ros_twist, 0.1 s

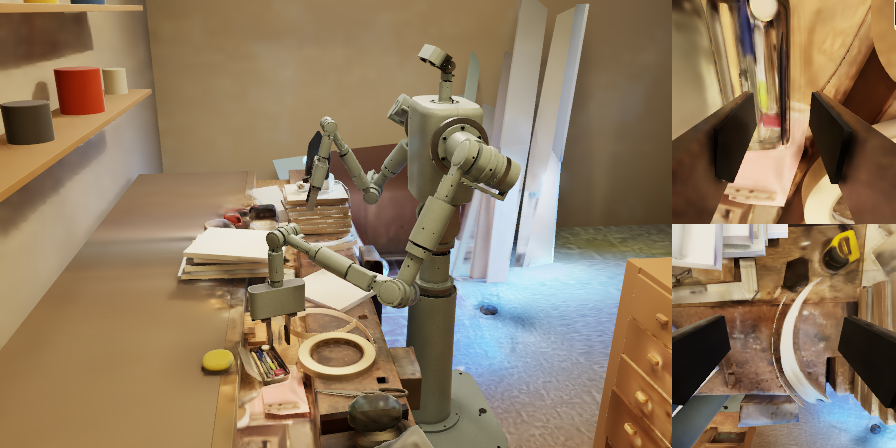R 394 -416 255, 27 1 -96, -3 -100 -2, 88. L 527 306 83, 0 2 -100, -95 -30 0, 42. Camera 508 1779 970, -9 -93 -34, -100 10 0

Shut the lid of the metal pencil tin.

right_twist: {linear: {x: 0.000, y: 0.000, z: 0.000}, angular: {x: 0.00, y: 0.00, z: 0.00}}
right_gripper: {position: 0.088}
left_twist: {linear: {x: 0.104, y: 0.149, z: 0.102}, angular: {x: -0.06, y: 0.27, z: 0.02}}
left_gripper: {position: 0.041}
